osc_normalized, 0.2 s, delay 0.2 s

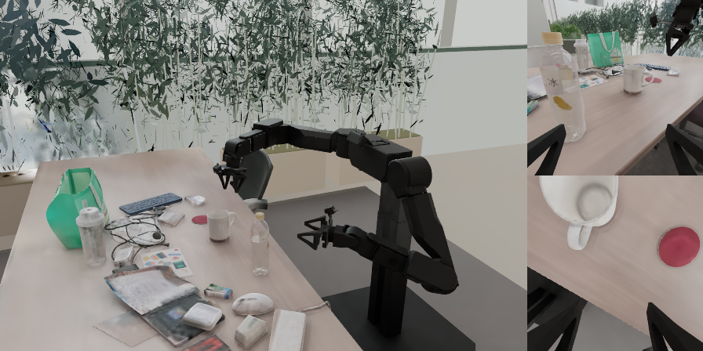R 625 -269 169, 15 9 -98, 49 -87 0, 61. L 479 122 135, 77 -64 0, -64 -77 1, 99. Base. Camera 1155 1468 887, -34 -88 -34, -93 36 0

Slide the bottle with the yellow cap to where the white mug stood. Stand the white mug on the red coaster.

[0.000, 0.000, 0.000, 0.000, 0.000, 0.000, -0.23, 0.000, 0.000, 0.000, 0.000, 0.000, 0.000, -0.98, 0.054, 0.028, 0.000]
